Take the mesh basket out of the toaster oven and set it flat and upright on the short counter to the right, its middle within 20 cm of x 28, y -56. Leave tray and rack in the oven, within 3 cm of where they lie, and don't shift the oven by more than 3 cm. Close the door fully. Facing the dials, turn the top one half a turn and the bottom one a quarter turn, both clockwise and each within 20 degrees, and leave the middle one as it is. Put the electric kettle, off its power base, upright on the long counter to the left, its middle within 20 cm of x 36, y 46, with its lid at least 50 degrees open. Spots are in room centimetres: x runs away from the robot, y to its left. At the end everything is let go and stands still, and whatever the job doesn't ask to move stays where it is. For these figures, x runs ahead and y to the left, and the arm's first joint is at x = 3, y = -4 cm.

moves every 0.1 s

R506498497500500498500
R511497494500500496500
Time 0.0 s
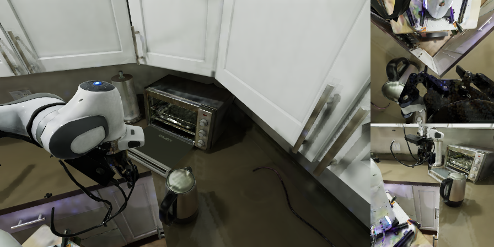C537 R446629338492600498412493547088e387542238

R527492486502500492500
R542488479505500489500
R559484470509501488500
R569483463513500489500
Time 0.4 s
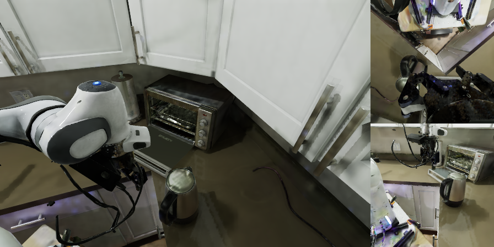C537 R457626333499600502412498548088e385543237

R571489460514500490500
R568496460515499490500
R557503466513499491500
R547508472512499491500
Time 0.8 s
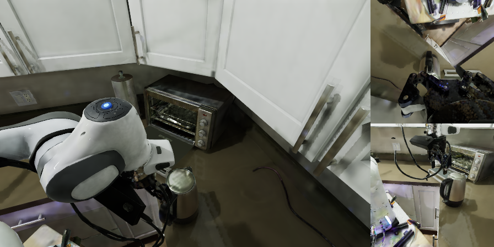C537 R476624322506599516413498549088e382546233

R533508481509498492500
R523506487507498493500
R514503492504498495500
R509501494502498496500
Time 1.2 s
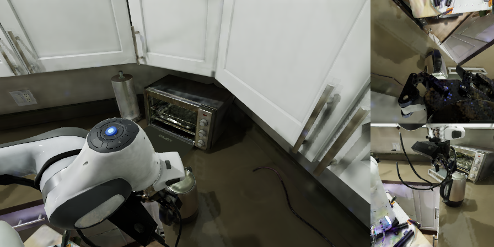C537 R483627319509597522413497548088e382547232

R506499495501499496500
R505499495501499496500
R505499495501499496500
R505499495501499496500
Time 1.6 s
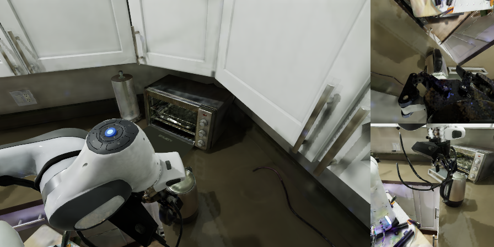C537 R483626319511597522412498548088e381547232

R504500496501499497500
R502500497
hold
hold
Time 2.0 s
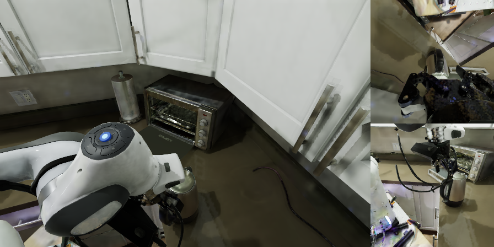C537 R484626318513596523412500548088e380548231

hold
hold
hold
hold
R502506503499500500468
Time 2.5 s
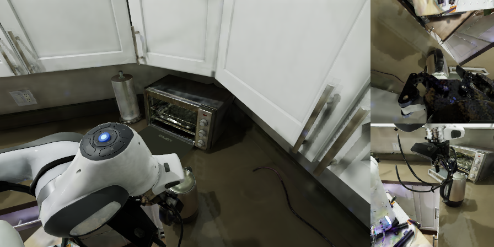C537 R484626318513596523412500547087e380548231

R504513507499500500468
R507526513499500500470
R510537519499501501480
R511539521499501501489
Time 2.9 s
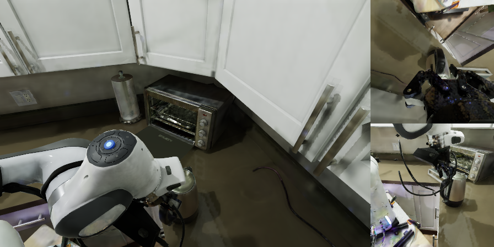C537 R486632321514596524412501548057e383546234

R511537522
R509528519
R508521517
R505512513
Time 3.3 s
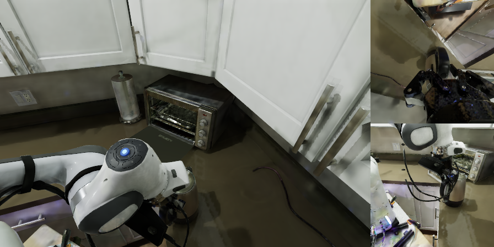C537 R488641325514596523412502547056e389541239

R503506510
R502502508
R501500507
R501499507
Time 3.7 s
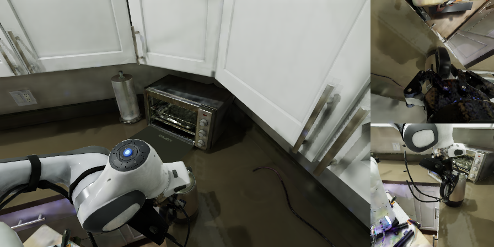C537 R488642325514596523412502547056e391540241

R501499506
R502499505
R502499504
R501500502
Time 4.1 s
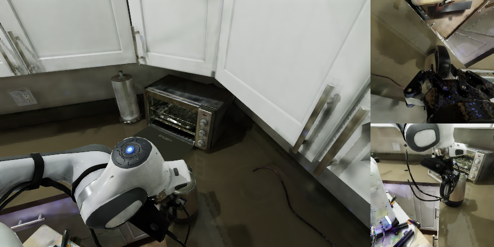C537 R489642327514596523412501548056e392540241

hold
hold
hold
hold
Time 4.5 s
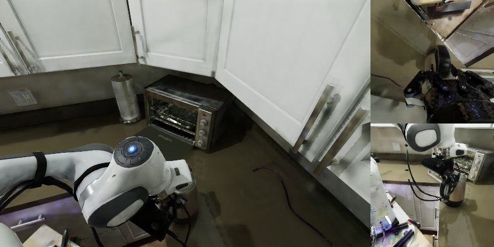C537 R489642327513596523412500548056e393539242

hold
R499499499500500501460
R499499499500500501460
R499499499500500501460
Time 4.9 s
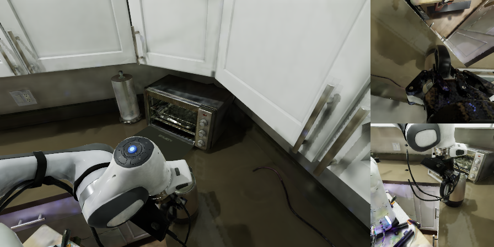C537 R489642327513596523413500549040e393539242

R499499499500500501460
R499500499500500500465
R499500499500500500467
R499495499503500499467
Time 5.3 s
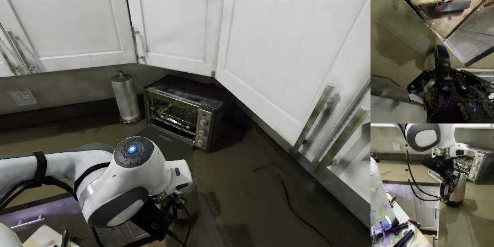C537 R489642327513596523413500549034e393540241

R500489500506500497467
R499479499510499495490
R498468499513499492490
R497463499513498491490
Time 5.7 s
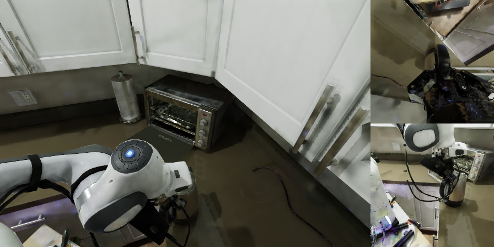C537 R489640326514595527413498549034e391541239

R497461498512498491490
R497469498509498493490
R498478498507498494490
R500483499505499495490
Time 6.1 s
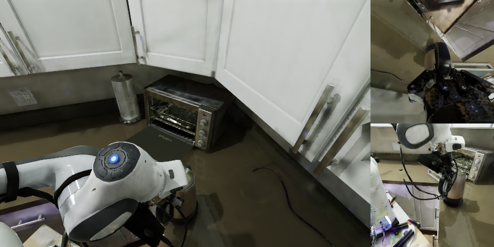C537 R487635326516593533413498549034e386545233

R502486499504499495490
R503487499503499495490
R504486499503499495490
R503487500503499495490
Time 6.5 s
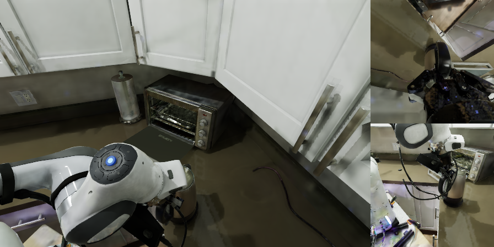C537 R488633326517592534413498548034e385546232

R502490500503499496490
R501494501502500497490
R500498502
R501501503
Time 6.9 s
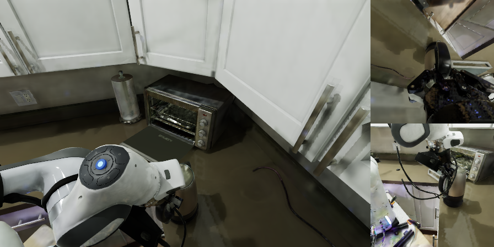C537 R488631325519591536412500548034e383548230

R501502503
R502502502
R503501501
R503501500
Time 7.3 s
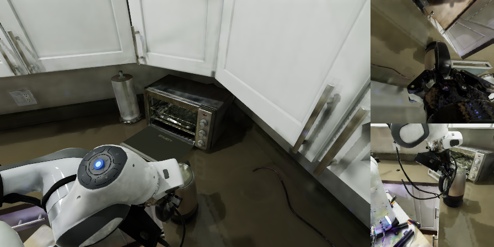C537 R487631326520591537412500548034e383548230

R503501500
R502501500
R502501500
hold
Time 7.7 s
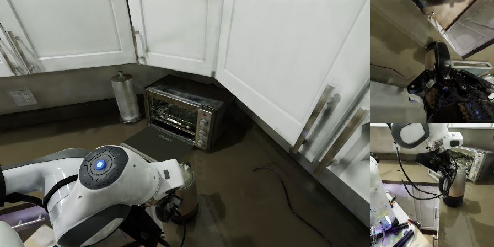C537 R488631326520591536412500548034e383548231

R502499500
R502498500
R501498500
R501498500
R501498500
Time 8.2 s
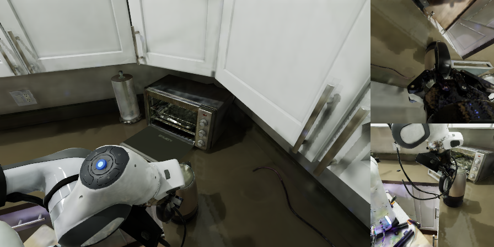C537 R488631326520591536412500548034e383547231

hold
hold
hold
R497498507
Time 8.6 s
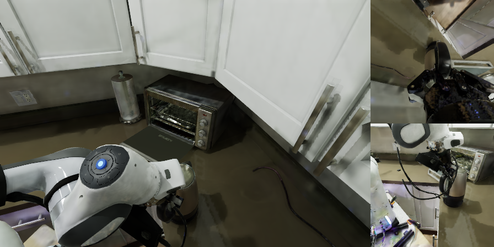C537 R488631326520591536413500549034e383547231

R495495513
R490486532
R485478548
R477472566
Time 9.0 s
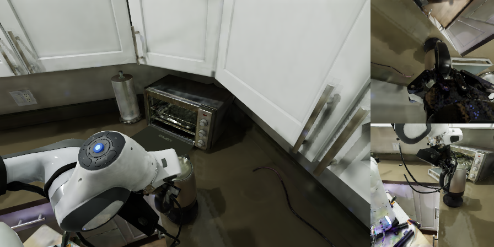C537 R486627334521591536413501549034e385546233

R472469576
R466471580499497501490
R462474579498496502490
R456479575498494502490
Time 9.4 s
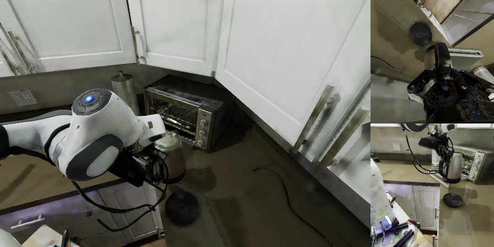C537 R475618357520590538411501546034e390541239

R451482571498493502490
R444486565498491502490
R439489560498489501490
R433492552497487501490
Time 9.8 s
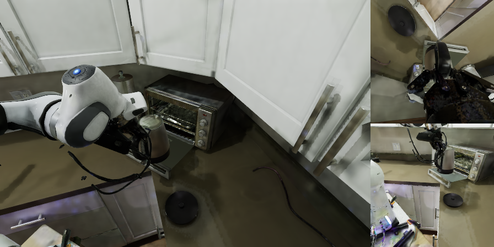C537 R456614378516590540407500537034e395538246

R429495546497486501490
R425498538498485501490
R422501532498485501490
R420503524498484501490
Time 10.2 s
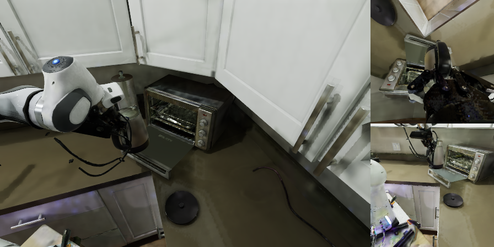C537 R432614390509591541402500522034e398536250

R418505520498483500490
R418507515499483500490
R418509512500483500490
R418511509500483500490
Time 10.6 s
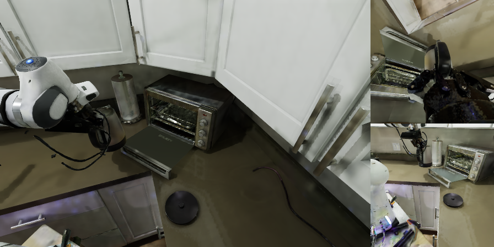C537 R405616395501592540400500503034e399535252

R419514507501483500490
R419519504501484500490
R420523502501484500490
R425531499501485500490
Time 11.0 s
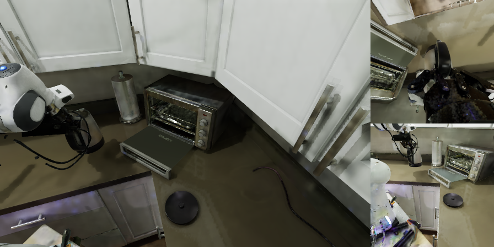C537 R378621395494592540401500485033e400534256

R430538497501486500490
R446544497501489500490
R460548497501491500490
R477546498501494500490
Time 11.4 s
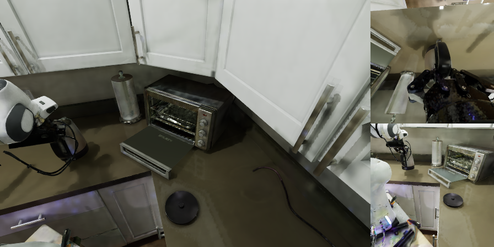C537 R358634394489592539404500473033e398533264

R488542499501497500490
R497533499
R502525499
R505518499
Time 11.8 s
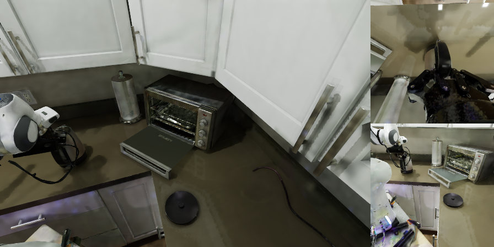C537 R354644394487592537404498471033e397532272

R508513499
R509508499
R510507497
R511507496
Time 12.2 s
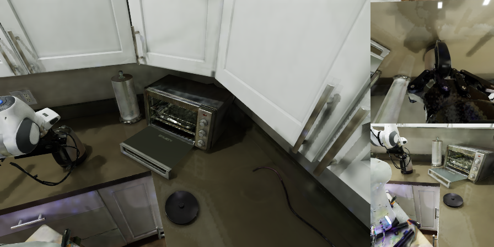C537 R354645395486591539404498471033e397532274

R511507496
R511507495
R511506495
R510506495
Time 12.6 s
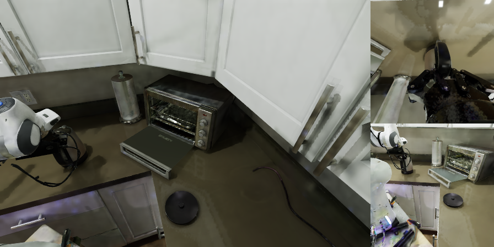C537 R355646395487591540404499471033e397532274

R508505495
R506504495
R504503495
R503503496
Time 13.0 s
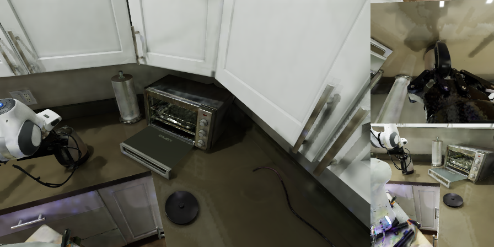C537 R356646395488591540404500471033e397532274

R502503496
R502503496
R501503497
R501503497
R501503497
R501503497
R501503497
R501503497
R501503497
R501503498
R501503498
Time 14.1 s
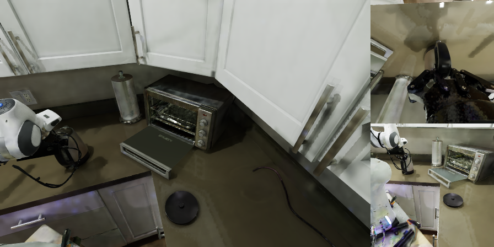C537 R356646394488591540404500472033e397532273

R500503498
R500503499
R500503499
R500503499
R500503499
R500503499
R500503499
R500503499499499500514
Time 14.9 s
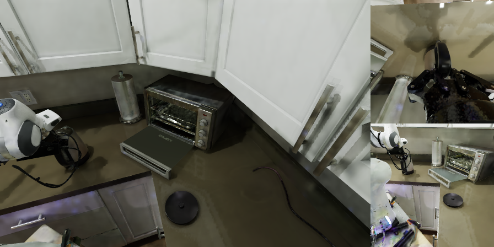C537 R356646394488591540404500472033e397532273

R500503499499500500514
R500503499499500500514
R499499503501500501509
R496487508
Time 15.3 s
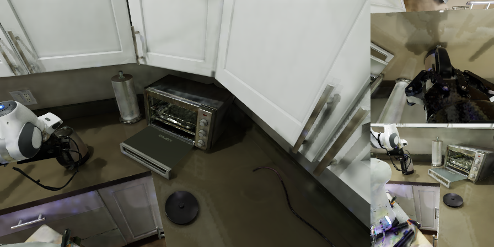C537 R358649391489592537404500472048e397532273

R495479510503500501500
R495466509503499501500
R496454507
R496448504
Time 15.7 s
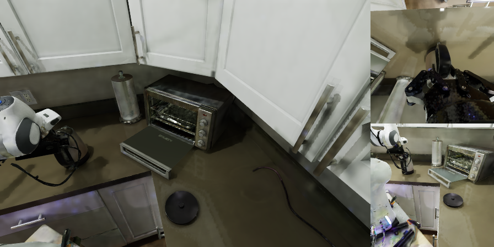C537 R358643393490592538404501472048e398532270

R495446502
R493456500
R492465500
R492477501
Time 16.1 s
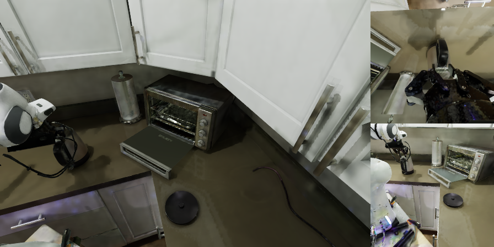C537 R359633392491592539404502472048e399533263

R492485502500499503500
R491489502500499503460
R491490503500500503460
R490493503500499503460
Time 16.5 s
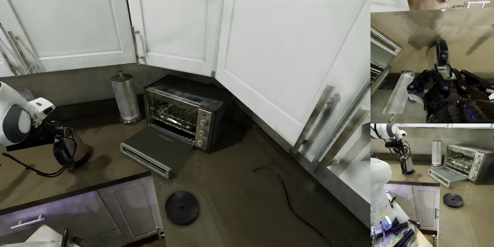C537 R359632392491592539404503472031e399533262

R490495504500499503464
R491501504500499503474
R492506504500499503483
R492511504500499503492
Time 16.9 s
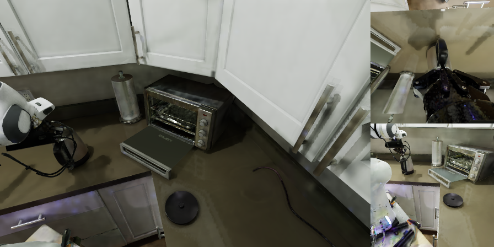C537 R359633392491592538404502472000e399533263

R492514505501499503500
R492514506501499503500
R492513506502499503500
R492510505502499503500
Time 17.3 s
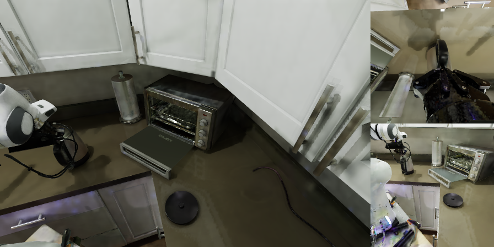C537 R358635393490592538404502471000e398533265

R493509503502499502500
R493509502
R494509502
R494502499
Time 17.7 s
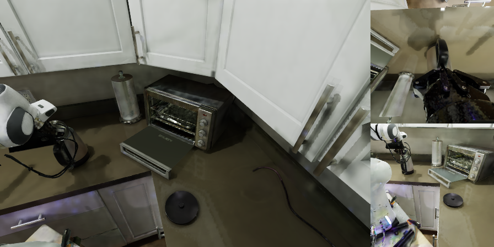C537 R358635393490592538404502471000e398533265

R495495497
R504481492
R513467488503501501500
R534461488505502500500
